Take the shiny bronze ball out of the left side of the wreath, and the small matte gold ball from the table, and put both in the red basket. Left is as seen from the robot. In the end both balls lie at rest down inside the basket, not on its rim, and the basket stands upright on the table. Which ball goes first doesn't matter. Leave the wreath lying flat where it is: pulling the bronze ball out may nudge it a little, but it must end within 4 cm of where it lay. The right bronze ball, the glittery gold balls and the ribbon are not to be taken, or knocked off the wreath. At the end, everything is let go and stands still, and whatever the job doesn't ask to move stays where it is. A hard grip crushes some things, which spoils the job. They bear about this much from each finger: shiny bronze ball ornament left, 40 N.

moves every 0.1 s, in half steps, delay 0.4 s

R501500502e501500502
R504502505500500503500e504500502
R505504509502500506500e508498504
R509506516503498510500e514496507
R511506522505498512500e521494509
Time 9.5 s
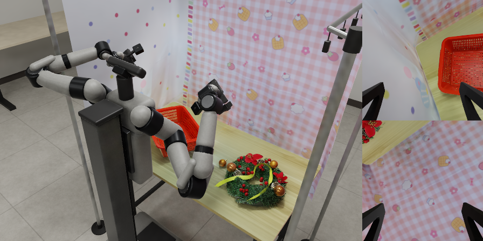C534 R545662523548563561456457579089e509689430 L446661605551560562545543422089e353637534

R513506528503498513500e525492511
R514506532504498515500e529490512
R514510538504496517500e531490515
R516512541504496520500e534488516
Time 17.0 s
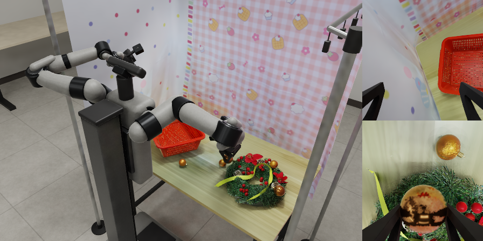C534 R557744525500600501562499578047e538650450 L446661605551560562545543422089e353637534

R504478520
R509474526506500492500
R495492510
R490496506
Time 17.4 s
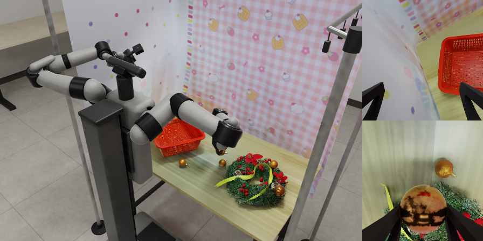C534 R548739530496600500563502578047e538651451 L446661605551560562545543422089e353637534

R491496508
R493498504e499488511
R496498501e498486510
R512490508
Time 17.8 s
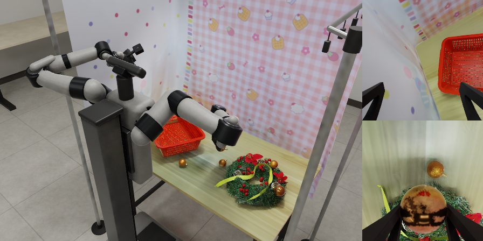C534 R549735535500600503563498577047e538650453 L446661605551560562545543422089e353637534

R511490509
hold
hold
hold
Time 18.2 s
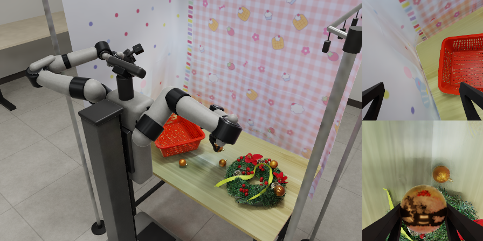C534 R547736535498600502564500577047e538649454 L446661605551560562545543422089e353637534

R483494520
R462486542501502502500
R447482552
R447484555503500503500
R449490554e512514555
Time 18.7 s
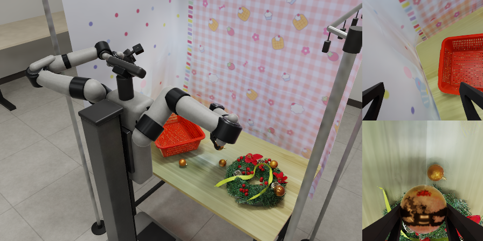C534 R547735536500600503564498577047e539650455 L446661605551560562545543422089e353637534

R446490556504500502500e512508561
R472484544
R472488544
R459500545501504502500
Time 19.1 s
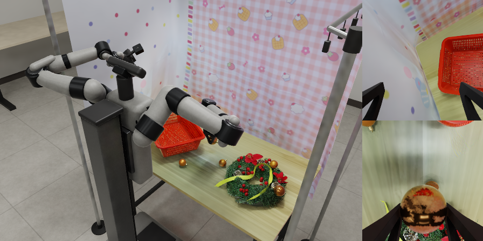C534 R538733545498600503565499576047e542656462 L446661605551560562545543422089e353637534

R446502556
R461500538e502508548
R466502537501500502500e499504548
R463504547
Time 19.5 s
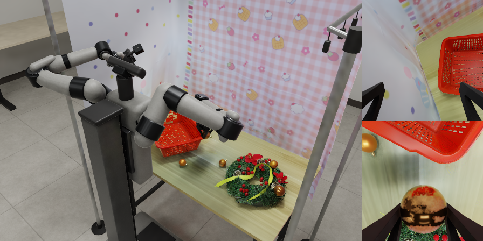C534 R531731555498600506566497575047e543658471 L446661605551560562545543422089e353637534

R448506557504502502500
R460504536
R464508535
R462516542501502502500
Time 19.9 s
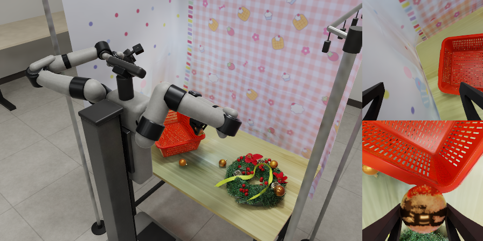C534 R524732562497600507566497575047e544662481 L446661605551560562545543422089e353637534

R448516557
R464510538
R467514536503502500500
R464522541
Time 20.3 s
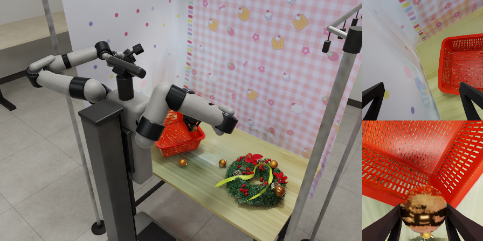C534 R515734572496600509567496574047e542667493 L446661605551560562545543422089e353637534

R449526551501502502500e471528561
R462514535
R465518532501502502500
R463530537501502502500
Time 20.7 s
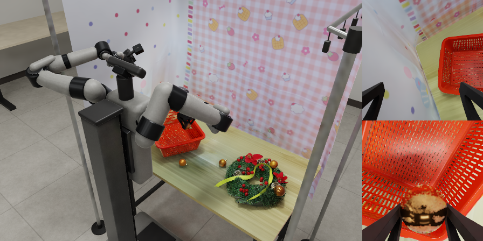C534 R507736581495599510568496574047e539673503 L446661605551560562545543422089e353637534

R451538544503502503500
R463522531
R469528529
R470542533503502500500
